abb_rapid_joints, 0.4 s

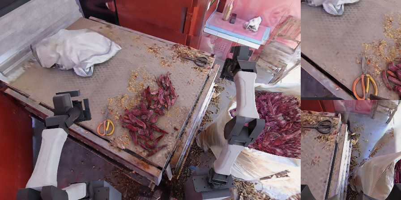R joints -16 110 120 -59 7 8, 445 -458 259, 60 -31 -73, -46 -89 -1, 45. L joints 0 73 71 -41 1 -1, 337 306 215, 72 -1 -69, 0 -100 2, 73. Camera -127 -5 971, 57 -4 -82, -10 -99 -3
T_ROB_R: MoveAbsJ [-16.3,109.6,120.5,-58.6,7.4,8.2], vmax, fine, tool0;
T_ROB_R: g_MoveTo 44.6;
T_ROB_L: MoveAbsJ [-0.2,73.2,70.5,-41.1,0.6,-1.1], vmax, fine, tool0;
T_ROB_L: g_MoveTo 72.8;

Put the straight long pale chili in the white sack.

T_ROB_R: MoveAbsJ [-0.8,116.6,127.4,-57.9,9.2,12.2], vmax, fine, tool0;
T_ROB_R: g_MoveTo 44.9;
